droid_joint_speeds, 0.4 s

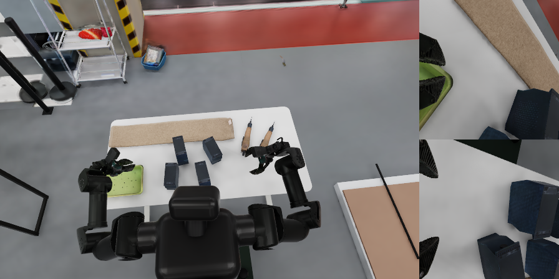R joints -11 -43 3 -98 12 -1 91, 411 -266 110, 4 57 -82, 98 15 15, 83. L joints -5 38 9 -97 -7 34 -70, 477 376 77, 45 -48 -75, -75 -66 -3, 17. Camera -157 -48 1408, 50 -2 -87, -6 -100 -2

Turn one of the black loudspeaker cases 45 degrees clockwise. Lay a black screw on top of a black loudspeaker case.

[-0.60, -0.05, 0.70, 0.16, -0.06, -0.26, 0.20, 0.12, 0.06, 0.12, 0.01, -0.02, -0.01, -0.03, -0.10, 0.82]
